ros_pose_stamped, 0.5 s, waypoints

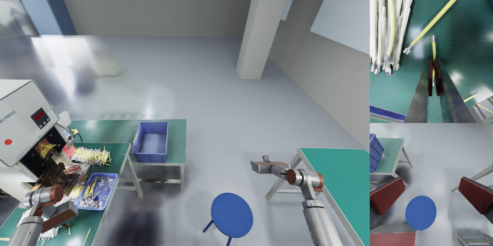R 606 -441 167, 71 -3 -70, 0 -100 3, 84. L 333 600 13, -1 0 -100, 53 -85 -1, 3. Base. Camera 59 2 955, 75 0 -66, 0 -100 0
right_pose: {position: {x: 0.6055, y: -0.4408, z: 0.1668}, orientation: {x: 0.923, y: 0.005, z: 0.385, w: 0.016}}
right_gripper: {position: 0.0840}
left_pose: {position: {x: 0.3332, y: 0.5998, z: 0.0130}, orientation: {x: -0.961, y: -0.278, z: 0.007, w: 0.001}}
left_gripper: {position: 0.0034}
base: {forward: 0.0000, left: 0.0000, turn_left: 0.000}

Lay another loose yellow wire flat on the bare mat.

right_pose: {position: {x: 0.6058, y: -0.4406, z: 0.1668}, orientation: {x: 0.923, y: 0.005, z: 0.385, w: 0.016}}
left_pose: {position: {x: 0.3342, y: 0.6005, z: 0.0323}, orientation: {x: -0.961, y: -0.276, z: 0.003, w: 0.001}}
left_gripper: {position: 0.0000}
